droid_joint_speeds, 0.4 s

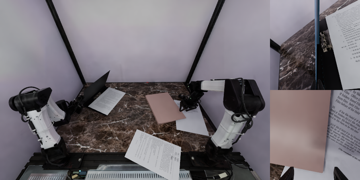R joints 0 105 69 -55 -14 -16, 319 -372 52, -1 25 -97, 23 -94 -24, 57. L joints 19 112 25 68 33 41, 400 442 56, 92 -26 -30, -38 -80 -47, 1. Camera -165 3 675, 76 0 -65, 0 -100 -1

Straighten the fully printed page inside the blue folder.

[0.00, 0.01, 0.01, 0.00, 0.00, -0.01, 0.40, 0.00, -0.09, 0.08, -0.35, 0.03, 0.52, 1.00]
